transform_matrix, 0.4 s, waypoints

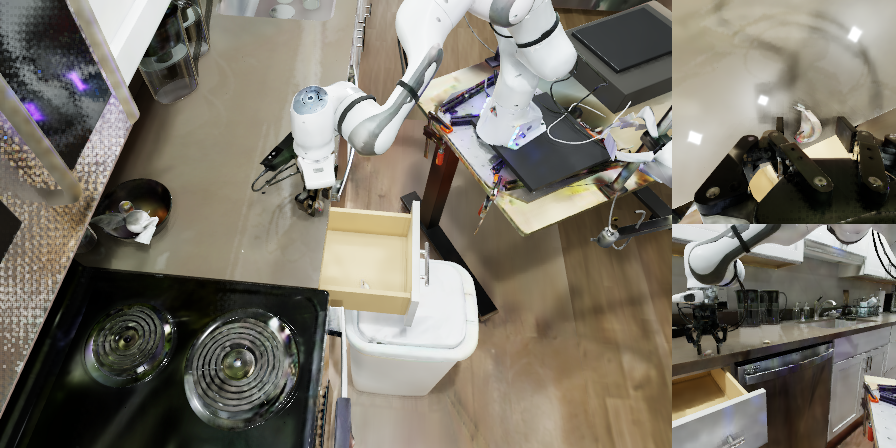R 684 118 9, -1 1 -100, -87 -50 0, 60. Camera 946 778 1001, -23 -50 -84, -90 43 0
matrix: 0.500 -0.866 -0.005 0.684 -0.866 -0.500 0.007 0.118 -0.009 0.001 -1.000 0.009; gripper: 0.060

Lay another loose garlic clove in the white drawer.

matrix: 0.479 -0.878 0.001 0.684 -0.878 -0.479 -0.006 0.117 0.006 0.002 -1.000 0.010; gripper: 0.019
